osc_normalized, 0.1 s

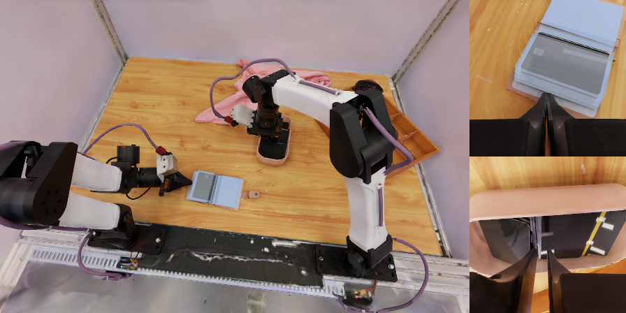R 351 -80 55, 12 -1 -99, 99 -8 12, 12. L 182 173 21, 28 -90 -33, -96 -29 -2, 0. Camera -116 -3 714, 50 5 -86, 11 -99 0

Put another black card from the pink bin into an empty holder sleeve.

[-0.034, 0.001, -0.020, 0.000, 0.000, 0.000, 0.73, 0.000, 0.000, 0.000, 0.000, 0.000, 0.000, 1.00]
